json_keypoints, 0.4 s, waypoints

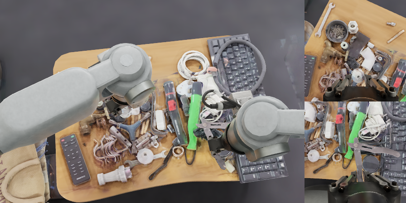R 346 -136 100, 13 11 -99, 10 -99 -10, 14. L 475 75 103, 12 6 -99, 43 -90 -1, 28. Camera 127 47 1009, 37 -5 -93, -12 -99 0
{"right": {"points": [330.9, -150.0, 217.9, 344.3, -119.4, 101.3, 347.7, -153.4, 97.9]}, "left": {"points": [460.3, 67.0, 221.4, 485.4, 53.0, 102.4, 464.5, 96.6, 102.6]}}

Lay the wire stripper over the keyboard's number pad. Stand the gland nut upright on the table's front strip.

{"right": {"points": [284.9, -231.7, 210.6, 303.6, -212.9, 93.1, 299.7, -232.4, 91.1]}, "left": {"points": [342.3, -2.9, 222.1, 361.5, -4.7, 103.2, 353.1, 13.5, 103.3]}}
